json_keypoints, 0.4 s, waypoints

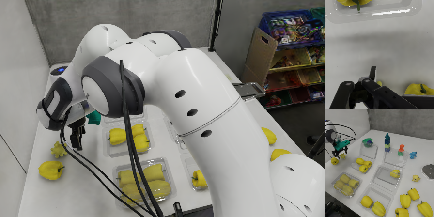R 590 372 122, 1 4 -100, -99 15 -1, 87. Camera -112 214 860, 73 -19 -66, -26 -97 0
{"arm": {"points": [588.0, 367.8, 242.3, 642.8, 364.3, 122.8, 536.6, 379.9, 121.9]}}

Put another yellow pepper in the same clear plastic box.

{"arm": {"points": [542.4, 511.1, 240.8, 593.6, 497.0, 120.5, 490.6, 528.1, 121.1]}}
